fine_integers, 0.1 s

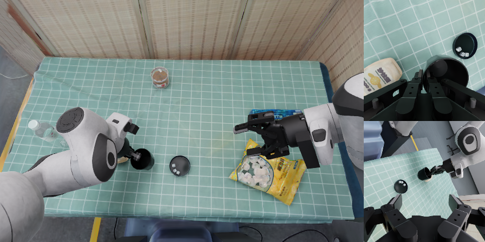R 358 -192 312, -1 83 -56, 48 49 72, 85. L 382 144 110, -3 -22 -98, -47 -86 20, 5. Camera 200 -30 858, 38 0 -92, -4 -100 -1
35827,-19246,31237,-6369,-24992,-13232,8463,38154,14431,11029,28357,-7094,358,541

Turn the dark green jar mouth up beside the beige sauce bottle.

36294,-19483,30937,-6590,-24966,-13042,8477,37855,16193,8618,29781,-7827,-218,0
